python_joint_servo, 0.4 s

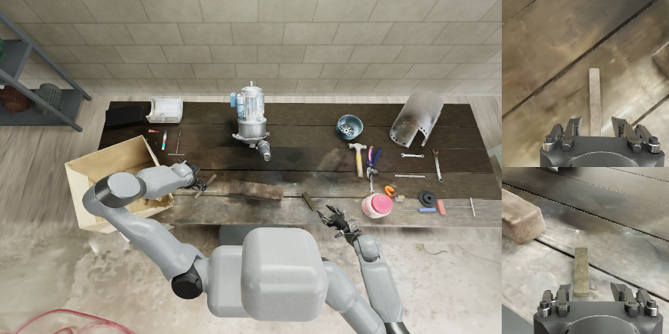R joints 41 -50 -100 132 39 -25 -29, 281 -333 77, 61 34 -71, 50 -87 1, 55. L joints 107 55 -33 -110 -110 19 4, 412 284 59, 18 -14 -97, -62 -78 0, 45. Camera 66 13 1278, 34 2 -94, 1 -100 -1
right.servo_j([0.722, -0.864, -1.746, 2.311, 0.678, -0.429, -0.510])
right.gripper.move(0.055)
left.servo_j([1.869, 0.959, -0.580, -1.924, -1.929, 0.337, 0.078])
left.gripper.move(0.045)

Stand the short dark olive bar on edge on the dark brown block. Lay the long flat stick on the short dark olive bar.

right.servo_j([0.718, -0.817, -1.808, 2.312, 0.683, -0.427, -0.441])
right.gripper.move(0.054)
left.servo_j([1.869, 0.959, -0.580, -1.923, -1.927, 0.336, 0.077])
left.gripper.move(0.044)
